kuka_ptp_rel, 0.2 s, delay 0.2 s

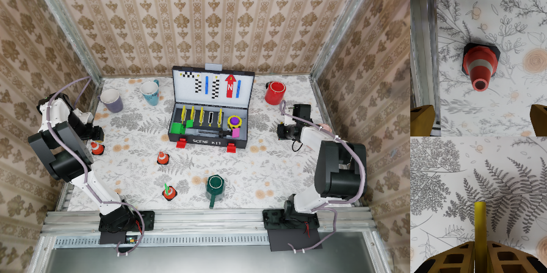R joints -9 89 45 -13 -5 -7, 359 -331 53, 54 1 -84, 4 -100 1, 7. L joints 28 107 85 -68 0 23, 295 482 95, 0 0 -100, 14 -99 0, 77. Camera -159 8 901, 51 0 -86, -1 -100 -1

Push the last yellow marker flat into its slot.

R: PTP_REL {A1 0.53, A2 -2.02, A3 3.70, A4 -6.15, A5 0.30, A6 0.57}
R: GRIP(0.0)
L: GRIP(77.4)
